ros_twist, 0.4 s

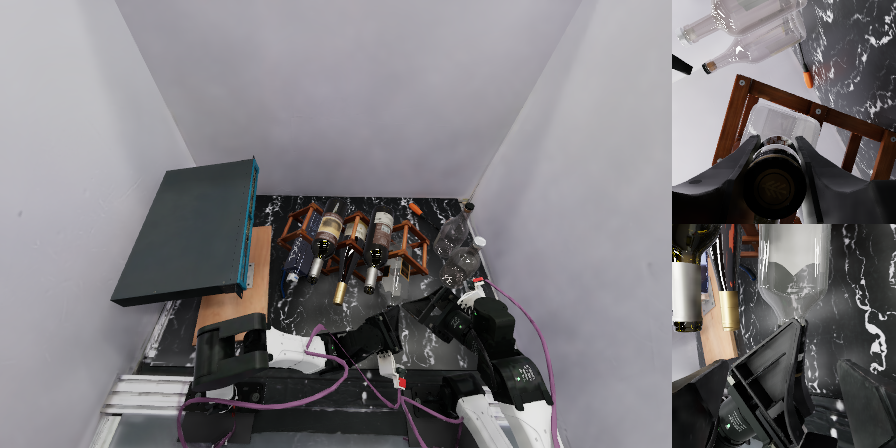R 176 -198 207, 75 41 -52, -12 -69 -71, 84. L 197 -150 139, 50 -81 -31, 10 41 -91, 27. Camera -83 27 875, 63 -1 -78, 2 -100 3

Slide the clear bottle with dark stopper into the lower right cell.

right_twist: {linear: {x: -0.001, y: 0.022, z: -0.024}, angular: {x: 0.01, y: 0.02, z: 0.02}}
right_gripper: {position: 0.086}
left_twist: {linear: {x: -0.102, y: 0.021, z: 0.003}, angular: {x: 0.00, y: 0.00, z: -0.01}}
left_gripper: {position: 0.013}
